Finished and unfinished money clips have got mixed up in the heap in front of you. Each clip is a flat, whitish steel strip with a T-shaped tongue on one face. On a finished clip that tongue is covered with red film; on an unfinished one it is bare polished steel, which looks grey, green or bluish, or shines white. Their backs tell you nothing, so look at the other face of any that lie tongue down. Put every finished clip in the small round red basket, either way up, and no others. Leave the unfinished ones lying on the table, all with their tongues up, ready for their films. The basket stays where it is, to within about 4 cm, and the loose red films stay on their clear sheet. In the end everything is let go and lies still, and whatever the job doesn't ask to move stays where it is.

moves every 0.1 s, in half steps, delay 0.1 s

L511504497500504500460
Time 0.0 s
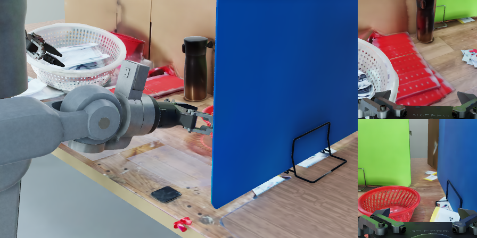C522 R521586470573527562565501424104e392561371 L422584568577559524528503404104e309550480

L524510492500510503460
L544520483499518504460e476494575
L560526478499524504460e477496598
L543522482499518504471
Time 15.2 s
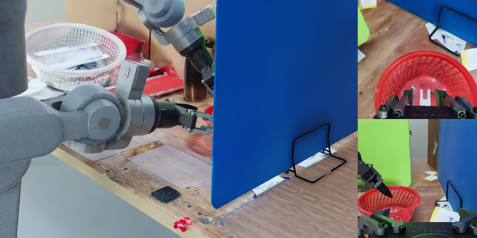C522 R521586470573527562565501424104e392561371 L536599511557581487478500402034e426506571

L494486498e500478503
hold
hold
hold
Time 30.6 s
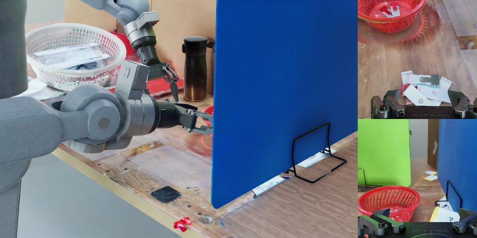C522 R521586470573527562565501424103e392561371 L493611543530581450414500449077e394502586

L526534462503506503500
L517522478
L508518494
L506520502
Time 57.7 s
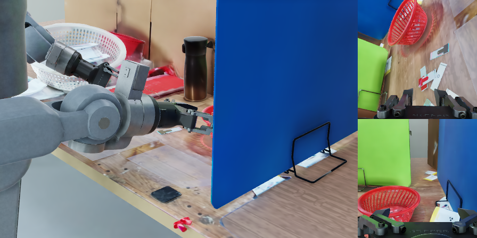C522 R521586470573527562565501424103e392561371 L473603545588547491454577456034e344510582

L497504503407450511500
L497502503425460509500e484512491
L497502500441468506500e484512491
L498506496466478505500
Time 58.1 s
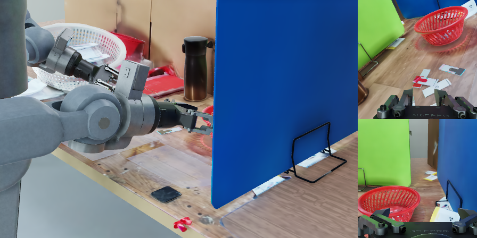C522 R521586470573527562565501424103e392561371 L473603546588547491474532409034e342511581

L501506493489488503500
L509506487493482505500
L513508485492472506500
L518508473488468508500
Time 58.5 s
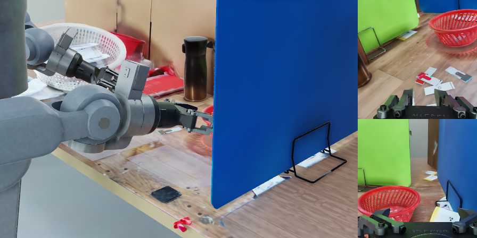C522 R521586470573527562565501424103e392561371 L475604547587549500489521403034e344515581

L518510473488466508500
L520508475488466508500
L518510473488466508500
L521506476488466508500
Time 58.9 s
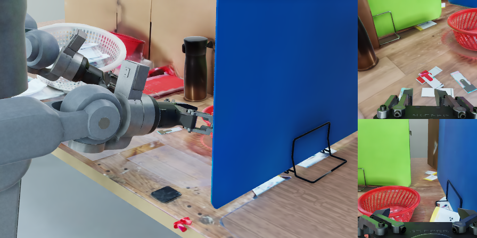C522 R521586470573527562565501424103e392561371 L478606544582554519513513402034e353526580

L520510475488466508500e551582473
L521508479488466508500e553584464
L517514478488464508500
L518512486491466508500
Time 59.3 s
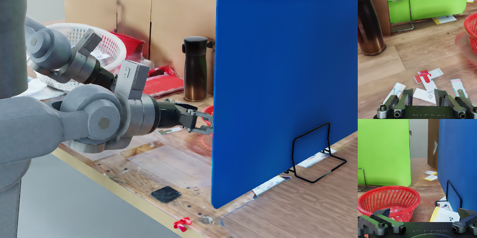C522 R521586470573527562565501424103e392561371 L483607540572561534538507408034e364541575

L516512485491470508500
L512508492493478505500
L511508491493482505500e523544462
L507512495495482506500e517544459
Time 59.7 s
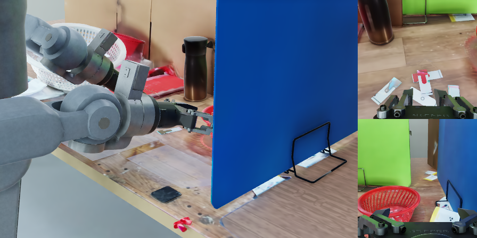C522 R521586470573527562565501424103e392561371 L486608537562566543555503416034e375552568

L507510493496484504500
L504510496496486504500
L505510494495486503500
L507508495496488504500e477572415
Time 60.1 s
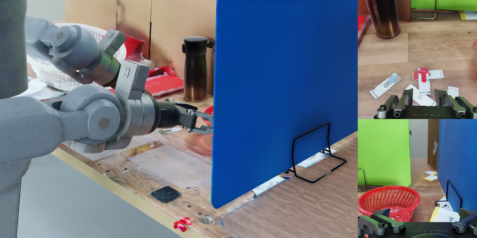C522 R521586470573527562565501424103e392561371 L487609536555569548564502423034e379559561

L501508496497494503500e467564423
L488518495495494503500
L496506502
hold
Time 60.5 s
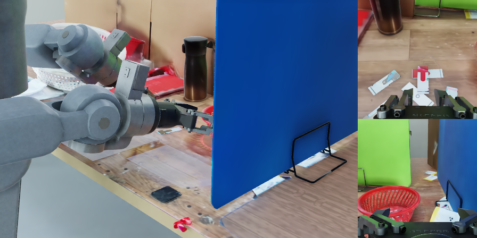C522 R521586470573527562565501424103e392561371 L488610536552570549567502426034e376567551

L499504499
L499504499
L499504499
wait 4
L512510511501502501500
L524518521
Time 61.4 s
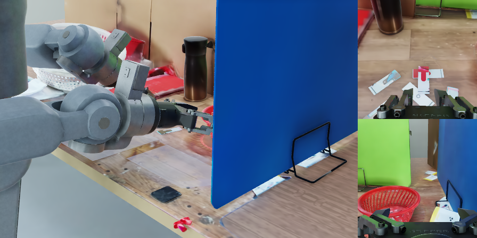C522 R521586470573527562565501424103e392561371 L488610536552570549567502426034e376567551

L536526535503500503500
L541530539504500504500e513514479
L527528530e500518473
L508530515
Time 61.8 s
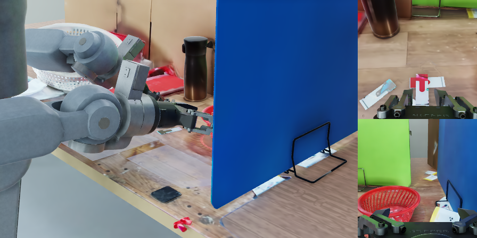C522 R521586470573527562565501424103e392561371 L495615541551570549566504425034e379568550

L500522506
L503510503
L501504501500500500482e491510484
L500502500500500500482e489514479
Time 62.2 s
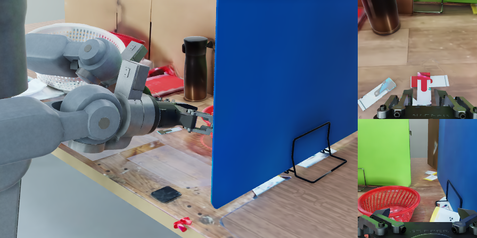C522 R521586470573527562565501424103e392561371 L496619543551570550566505425032e378570548

L497502500500500500486
L500500500500500500495
L500494500500500500495
L500488500500500500495
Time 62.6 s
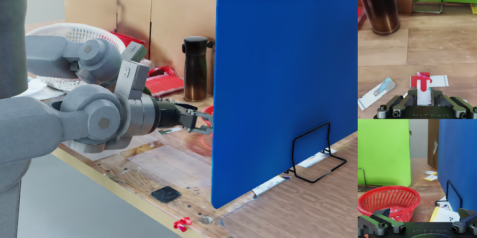C522 R521586470573527562565501424103e392561371 L496619543551570550567505426022e377571546

L504464496500506500505e494506489
L514440494500512500500e496502496
L525424484499522499500
L531420480499530499500
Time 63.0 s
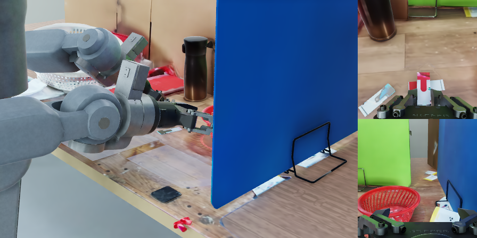C522 R521586470573527562565501424103e392561371 L496613541552572546561506421022e377571546

L529426486498528496500
L525440487498522496500e516462554
L512466495501510499500e515470540
L509480502
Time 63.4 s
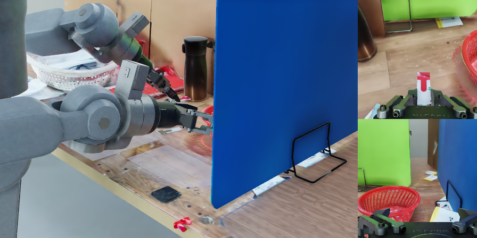C522 R521586470573527562565501424103e392561371 L501601538559572535547504412022e379566554

L501496499
L503496500
L503494500
L503496500
hold
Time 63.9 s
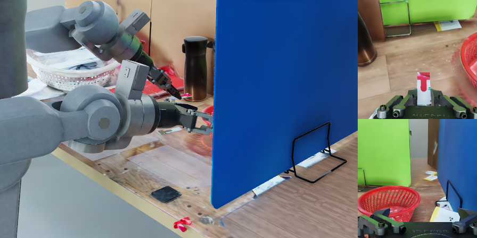C522 R521586470573527562565501424103e392561371 L501600537560572535546505412022e380564555

hold
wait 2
L513496488499508501500
L528492477497514503500
L545488468497522503500e547468531
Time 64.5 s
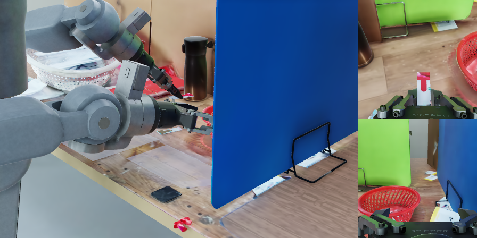C522 R521586470573527562565501424103e392561371 L503599536561572532543504410022e382563556

L553488461499526504500e559456539
L548488473502522504500
L549492469500522506500
L553496459499526507500e558458522
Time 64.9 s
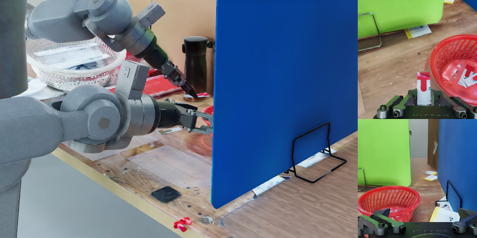C522 R521586470573527562565501424103e392561371 L513596528563574521527504404022e391557561

L546496469499522504500e554450529
L547498475499522504500
L550504464499528507500
L543502476500520506500e556428531
